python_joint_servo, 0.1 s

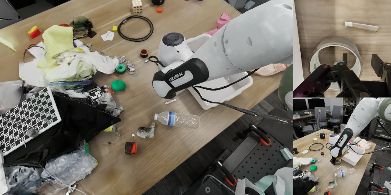R joints 19 44 -12 -112 14 153 5, 594 63 34, 0 -1 -100, 15 99 -1, 41. Camera 310 406 826, 35 -28 -89, -62 -78 0
arm.servo_j([0.332, 0.759, -0.214, -1.954, 0.249, 2.676, 0.089])
arm.gripper.move(0.041)

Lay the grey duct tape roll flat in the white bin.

arm.servo_j([0.318, 0.785, -0.204, -1.929, 0.253, 2.684, 0.079])
arm.gripper.move(0.037)
